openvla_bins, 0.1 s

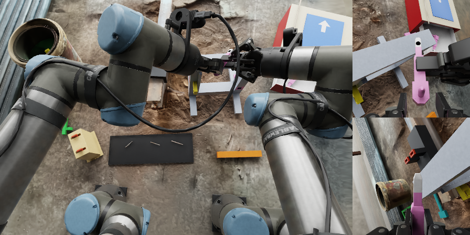R 148 -168 547, -72 -23 65, 41 62 67, 17. L 106 -137 522, 67 0 75, 72 24 -65, 39. Camera 831, -4 -27 -96

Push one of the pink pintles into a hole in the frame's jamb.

128 128 128 128 128 128 0 129 128 130 128 128 128 115
